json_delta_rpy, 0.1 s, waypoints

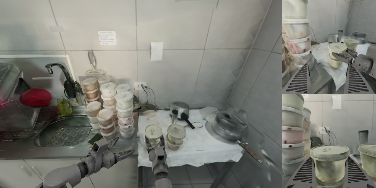R 420 -54 112, 100 6 0, 6 -100 0, 100. L 314 123 172, 72 -58 -37, -63 -78 0, 119. Base. Camera -108 27 749, 87 0 -50, 0 -100 -1

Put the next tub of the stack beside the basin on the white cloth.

{"right": {"position": {"x": 1.4, "y": 1.7, "z": 1.5}, "rotation": {"roll": -0.2, "pitch": 0.4, "yaw": 0.1}, "grip": 1.00}, "left": {"position": {"x": 0.0, "y": -0.3, "z": 0.3}, "rotation": {"roll": -0.1, "pitch": 0.0, "yaw": -0.1}, "grip": 1.00}, "base": {"forward": -0.3, "left": 0.5, "turn_left": 0.0}}
